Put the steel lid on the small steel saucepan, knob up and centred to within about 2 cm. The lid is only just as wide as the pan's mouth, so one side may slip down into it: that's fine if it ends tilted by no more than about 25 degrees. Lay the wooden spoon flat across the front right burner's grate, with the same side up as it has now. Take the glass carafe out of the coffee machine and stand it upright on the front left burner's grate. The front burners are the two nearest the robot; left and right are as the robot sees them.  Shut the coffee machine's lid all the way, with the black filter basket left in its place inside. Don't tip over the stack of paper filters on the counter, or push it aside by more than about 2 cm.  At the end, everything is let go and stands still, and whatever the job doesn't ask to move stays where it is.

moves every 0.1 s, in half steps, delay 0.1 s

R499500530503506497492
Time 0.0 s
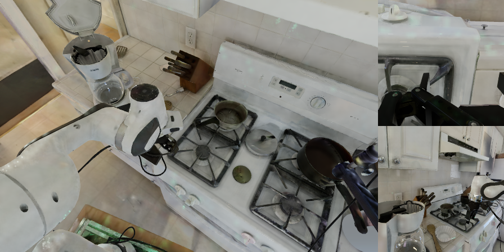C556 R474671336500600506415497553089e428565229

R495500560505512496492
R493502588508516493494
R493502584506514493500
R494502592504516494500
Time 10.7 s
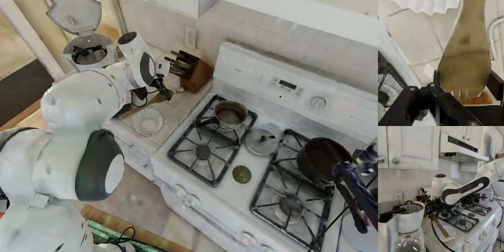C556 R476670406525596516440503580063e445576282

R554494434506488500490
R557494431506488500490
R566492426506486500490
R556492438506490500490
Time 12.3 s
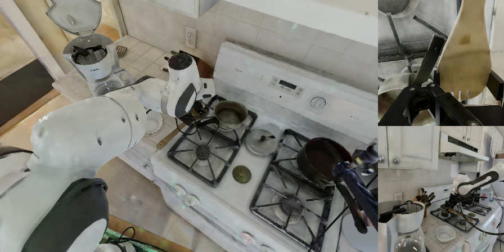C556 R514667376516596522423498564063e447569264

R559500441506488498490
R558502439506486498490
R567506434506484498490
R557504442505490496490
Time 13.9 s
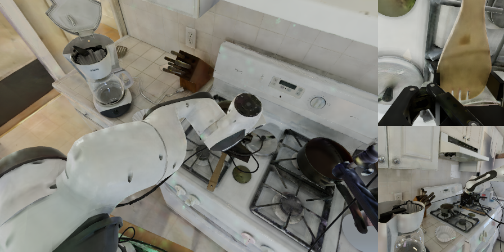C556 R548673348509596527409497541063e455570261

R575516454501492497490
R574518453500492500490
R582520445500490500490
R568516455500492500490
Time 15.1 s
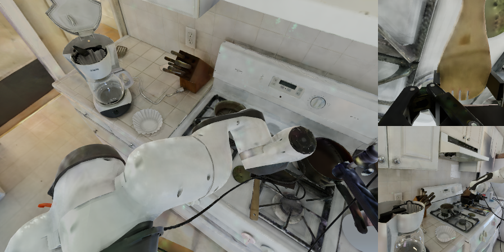C556 R576680329506596529403498526063e470577264

R576520452499494498490
R578522451499494498490
R580522450500492500490
R569518457
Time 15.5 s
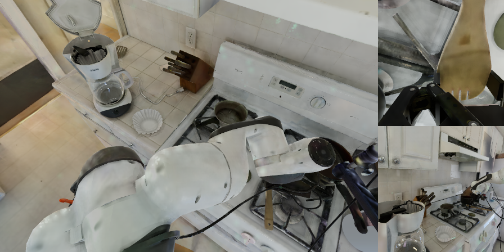C556 R587683321505596529402499521063e477581264

R564518461500496500490
R557518465499496498490
R551516470
R545514472502496499490
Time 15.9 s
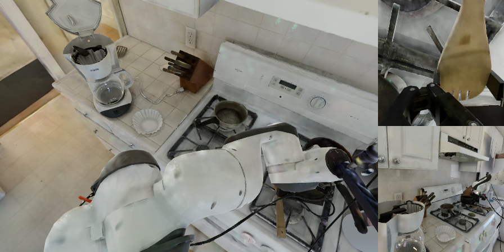C556 R593685318504596529402499519063e482585264

R538514475
R533512475
R530512478502500499490
R526510479
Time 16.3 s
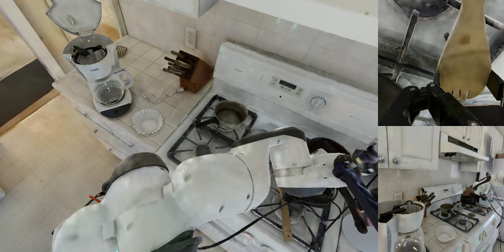C556 R597687315504595530401499516063e485587264

R523510483502500499490
R521512481502498499490
R518512485
R516512485
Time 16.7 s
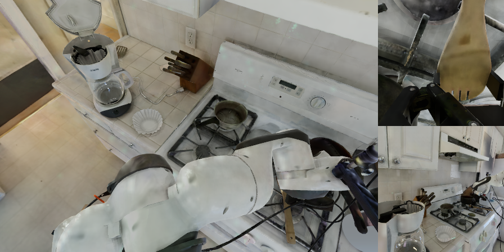C556 R599688315504595530401499515063e486588264

R512508487502502499518
R511506489502502499518
R511504489502502499518
R510504488500502500510
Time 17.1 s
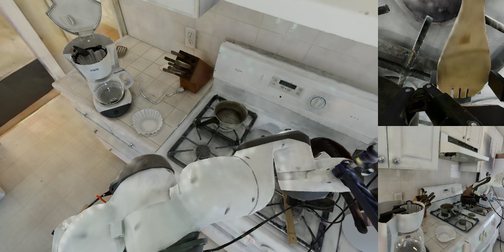C556 R599689315504595530401499514078e487589264

R510504488
R509504490
R506504493
R503502497
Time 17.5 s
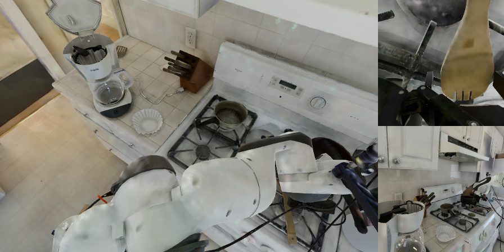C556 R600689313504595531401499515080e487589264

hold
hold
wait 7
R493480498
R489460500
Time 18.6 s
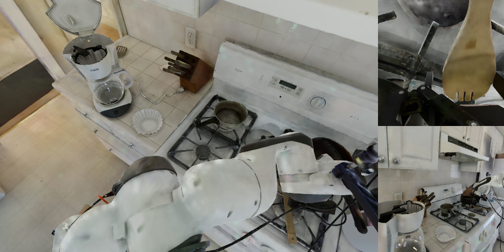C556 R600689313504595530401499515080e487589264

R465434526499504498500
R442414550500510500500
R429422572498514501469
R422442581498514501468
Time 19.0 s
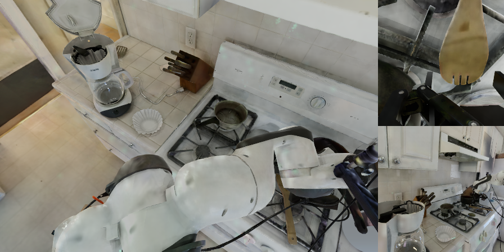C556 R598680319506595531401501517077e484586264

R421462579496514500472
R438482556496512500481
R452488555497512499491
R466490562497512497500
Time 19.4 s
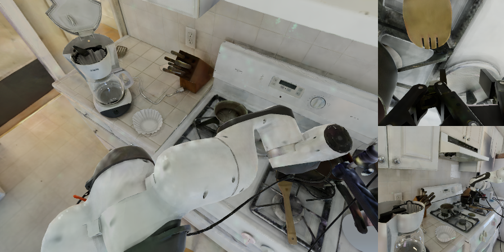C556 R589675332505596528402500520048e478583267

R471488571497512497500
R477488564499510496500
R490484564499508496500
R502486557499506498500
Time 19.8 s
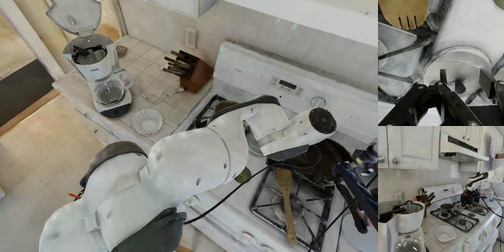C556 R584673341506596527402500522048e477583270

R509488552497506499500
R511494545
R509498540
R507500536
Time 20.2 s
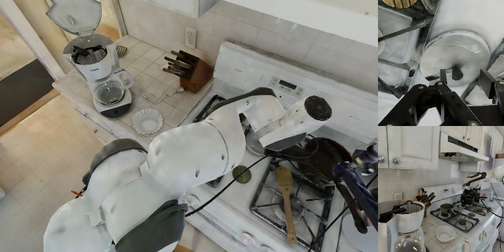C556 R585671347507596526403501523048e478585272

R503500531
R502498529
R502498527497504503500
R502498527
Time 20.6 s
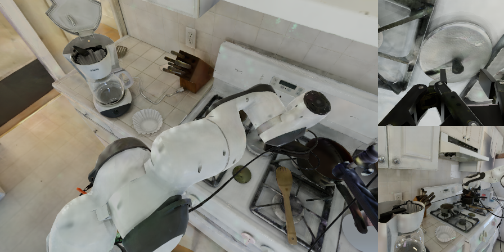C556 R586671350506596526403500523048e479587274

R501498525
R501500519
R501502515
R500502511
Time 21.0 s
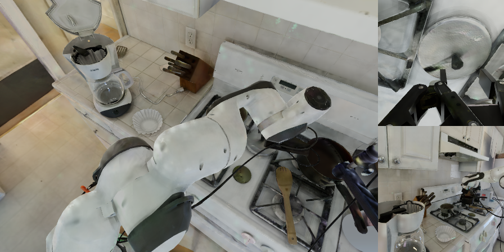C556 R586671352506596526403500523048e480588275

R499502509
R498500507
R498500507
R498500505
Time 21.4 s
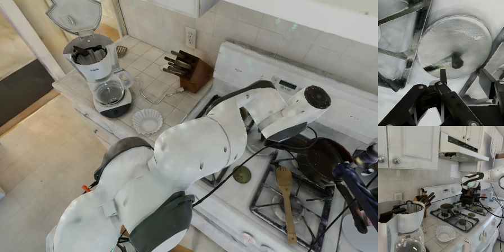C556 R586671353506597525403500524048e480589275

hold
hold
R503500497
R502500495
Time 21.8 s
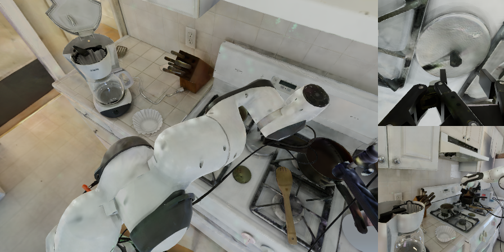C556 R586671354506597525403499524048e480589276

hold
hold
hold
hold
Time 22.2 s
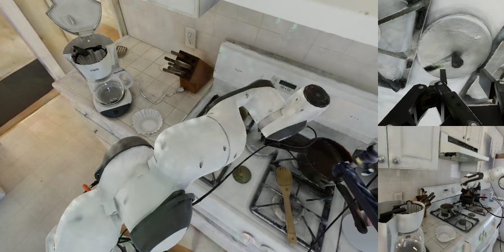C556 R586671353506597525403500525048e481589276

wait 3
R501530508
R504558516
R505564519
R510566522
R514558525
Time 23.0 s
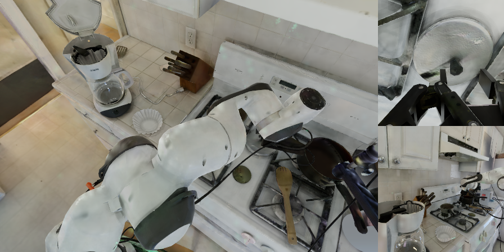C556 R585679354504597523403498524048e482591277

R515544522505500496500
R513532523507500495500
R512520521507500495500
R512512519507500495500
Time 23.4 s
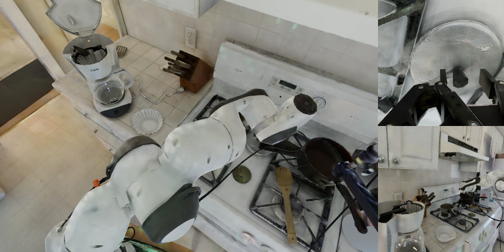C556 R586685355504597522403499524048e483594279

R509508518507500495500
R509506518507500495500
R508504516507500495500
R508502516507500497500
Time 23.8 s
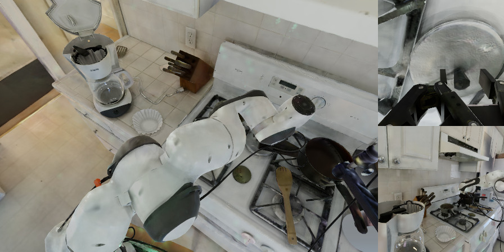C556 R586686356505597522403499524048e484594280

R509502514507500497500
R509500514507500497500
R509500514507500497500
R507500512506500498500
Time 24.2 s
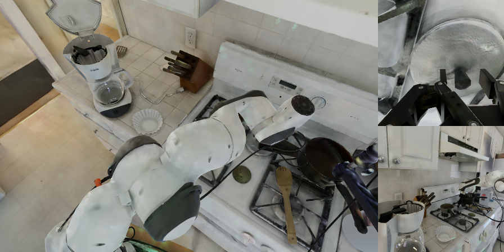C556 R587686356506597523403500525048e484595280

R504500509
R502500506
hold
R502500499502498499460
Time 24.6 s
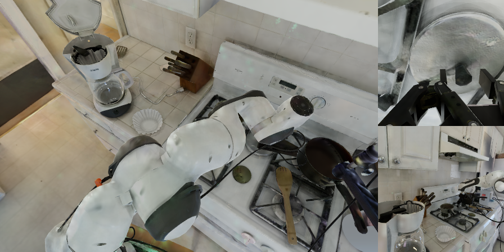C556 R587687358506597524403500525048e484595280

R501500497500498500460
R499500498500498500460
R497500499500500500465
R498500501500500500475
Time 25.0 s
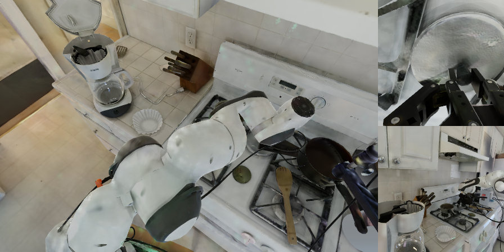C556 R587686358506597525403500524022e484595280

R497500499500500500478
R497500499500500500478
R497500499500500500478
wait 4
R496460501
R494418502
R483382511
R470358516
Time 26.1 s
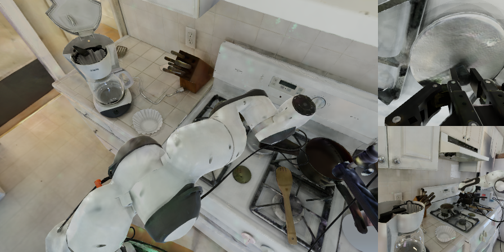C556 R588681359507596527403501523022e483593279

R447360529
R431374539493504505490
R444420528493504503490
R464458512491504504490
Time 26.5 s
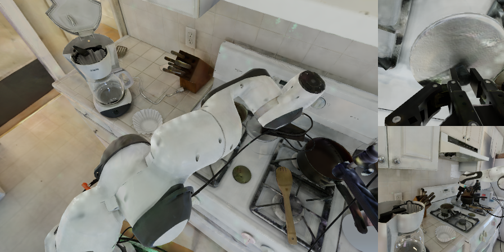C556 R581661366506596529402500522022e479589278

R483486494491504504490
R494498485491506504490
R498500484492506501490
R498498484492506501490
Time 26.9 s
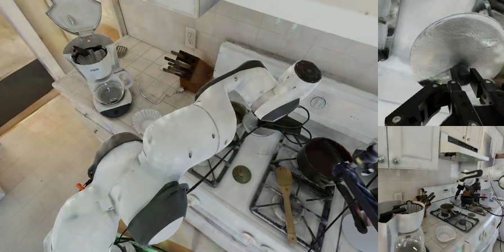C556 R579660367506596528402500522022e478588278

R499498487492504501490
R499496492
R500494496
R502494499
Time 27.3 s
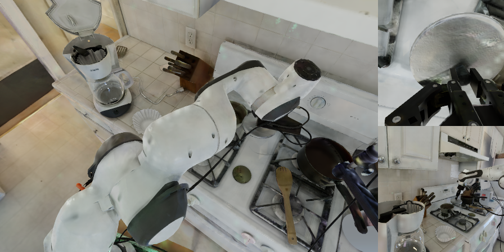C556 R579660365506597525403500524022e478588278

hold
hold
R500502504
R499502503
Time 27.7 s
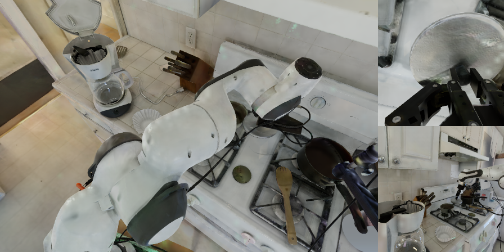C556 R579659365506597524403500524022e477588278

hold
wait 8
R478498521503500503490
R456494542504500505490
R435492561507500508490
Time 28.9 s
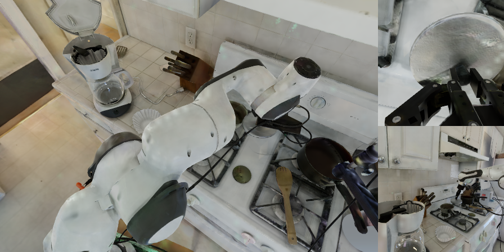C556 R577659366506597524403500524022e477588279

R440490555507500508490
R434490557507500508490
R431490556507502508490
R426490558507502508490
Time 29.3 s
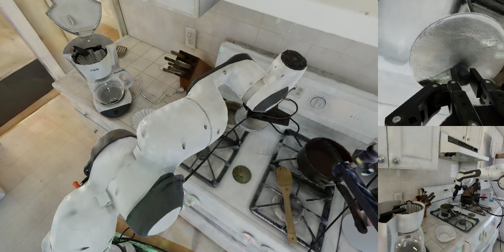C556 R569659375504597525403497524022e475588281

R435490548507500508490
R439498542507500506490
R447502535507502506490
R451506529507502506490
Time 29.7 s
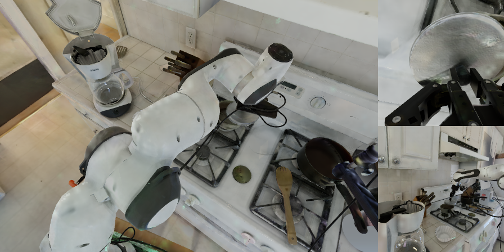C556 R561659383501597526403495523022e473588283

R458508525508502503490
R467516519508502503490
R475518514507502502490
R480520510507502502490
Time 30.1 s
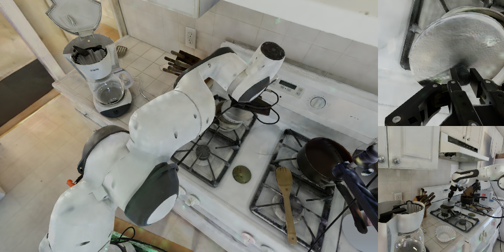C556 R557661386500597526403494523022e472588284

R483516506507502502490
R485516506507502502490
R488516507507502502490
R488514507509502501490
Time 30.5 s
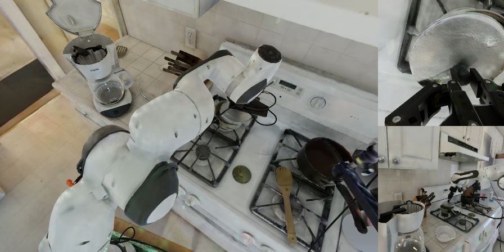C556 R556664386500597526403494524022e472588284

R488512509509502501490
R488510509509500501490
R488508507507500502490
R488504507507500502527
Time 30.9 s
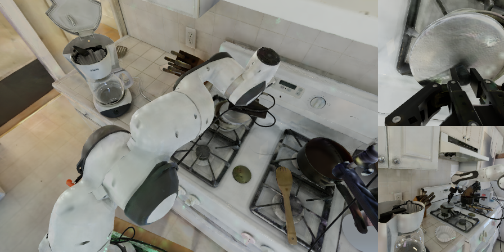C556 R556665386500597526403494524022e472588284

R490502508507500502526
R490502508507500502526
R490502508507500502517
R491502504506500500508
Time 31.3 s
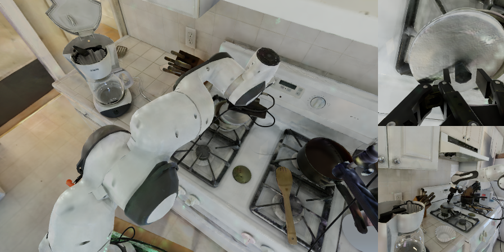C556 R556665387500596527403493524048e472588284

R493502498
R493500494
R495496491
R497494493
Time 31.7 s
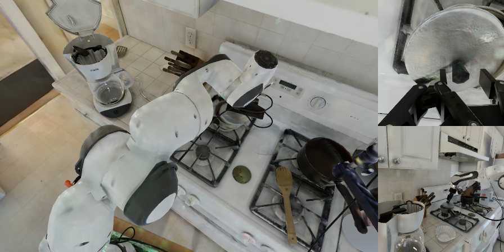C556 R555666387500596529403493525048e471587283

R500496496
R501498497
hold
R501502502
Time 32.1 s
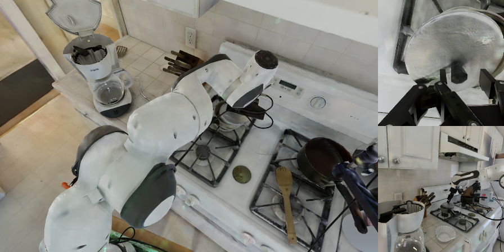C556 R555665386500596529403493524048e471586283

R501502504
R501502504
R503502503
R503502503
R503502503
R503502503
R503502503
R503502503
R503502503
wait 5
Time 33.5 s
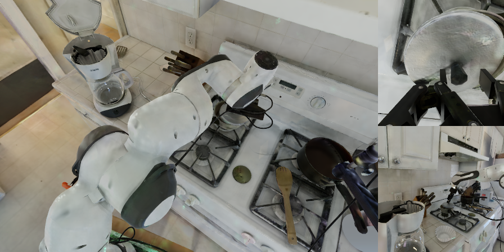C556 R555666386500596529403493524048e471587283

hold
hold
hold
hold
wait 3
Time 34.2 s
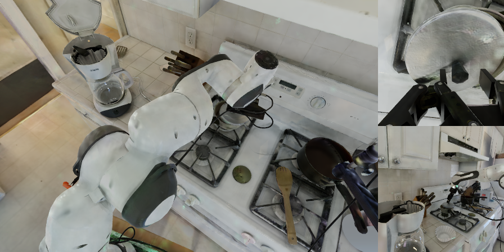C556 R555666387500596529403493524048e471586283

hold
R487476494500498500500
R477452491501496497500
R448446498505492496500
R420446503507486495500
R396456503508484493500
R411474496506488493500
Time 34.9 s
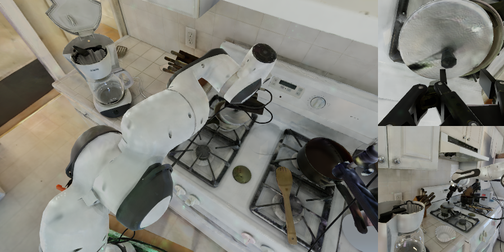C556 R549658390501594533402495519048e468584281

R408484494507488495487
R405490493509488495487
R398492496511486494490
R415494492509490495500
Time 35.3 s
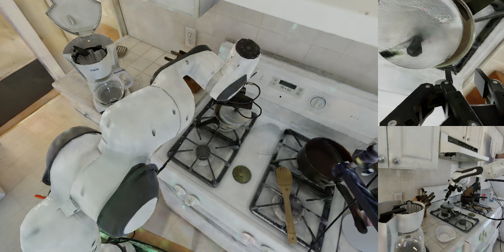C556 R538655394501593537401496513035e462579278

R411496491509488495500
R407498492509488495500
R398498496511486494500
R415500492509488495500
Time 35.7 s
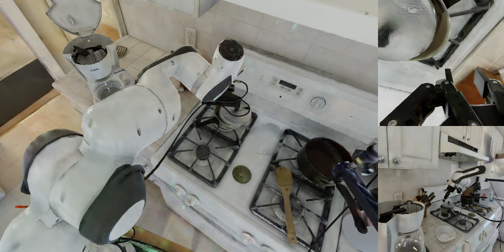C556 R525655397501591542400498506035e457575274

R411502491509488495500
R409504492511488494500
R400506495512486493500
R417504491511488494500
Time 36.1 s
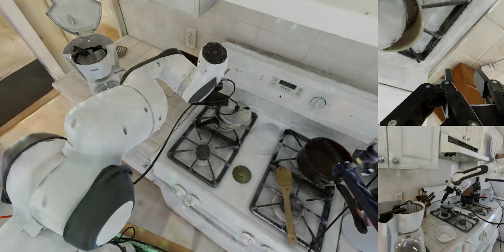C556 R515655400500589546400499500035e453573272

R415506490511488494500
R413508490511486494500
R404510494512484493500
R421510489509488495500
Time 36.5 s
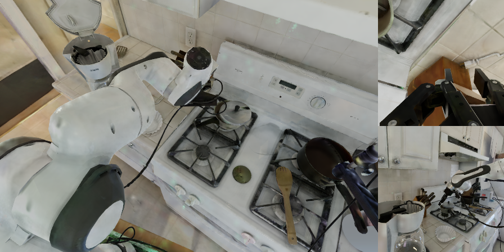C556 R503656404498586551400501493035e450572270

R419510490511488494500
R417510491511486496500
R408512494513484495500
R426510490509488495500
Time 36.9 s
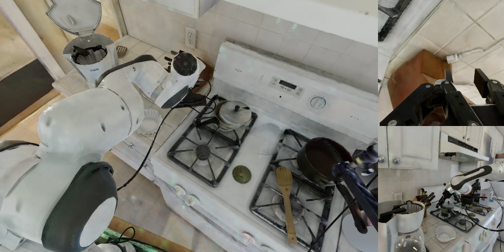C556 R491657407494583556401502487035e447571270

R424510492511488494500
R421508494511486494500
R409508498513484495500
R429508493509486495500
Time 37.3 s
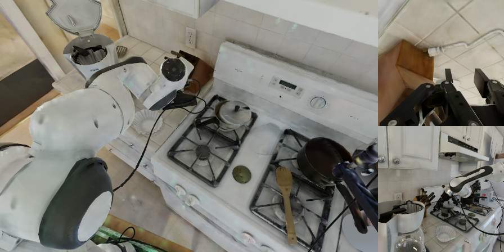C556 R480659410491580560402504480035e445570270

R427506494509486495500
R424504497511486494500
R413502503511484494500
R431504498509488495500
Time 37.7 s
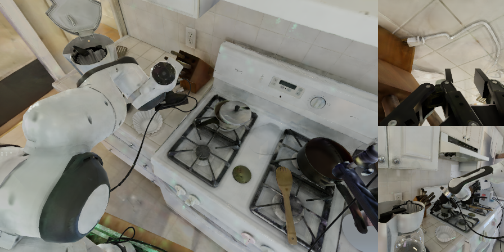C556 R468659413486576563404505472035e443570270

R430502501509488495500
R429502505509486495500
R419502512509484496500
R437504509507488495500
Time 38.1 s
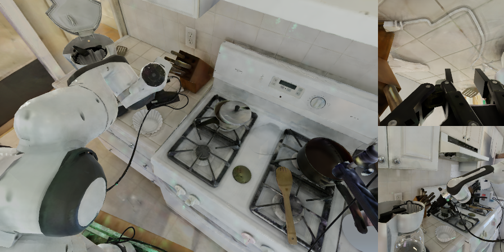C556 R457658416481574565406507466035e441570271

R435502516509488496500
R432500524509488496500
R426496530510486498500
R440496527507488497500
